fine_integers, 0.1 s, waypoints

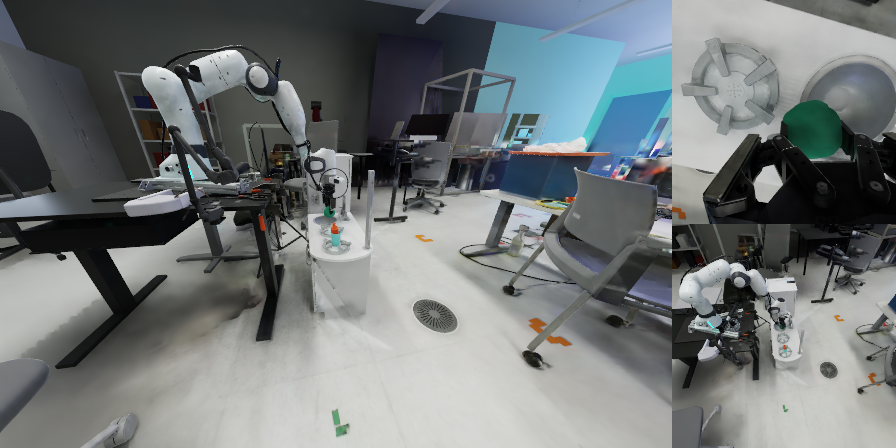R 609 111 83, 0 -1 -100, -31 95 -1, 56. Camera 539 -938 453, 10 91 -39, 99 -10 0
60879,11058,8285,-4926,31016,-207,5631

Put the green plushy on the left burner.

60396,7813,9233,-5442,30971,8,1586
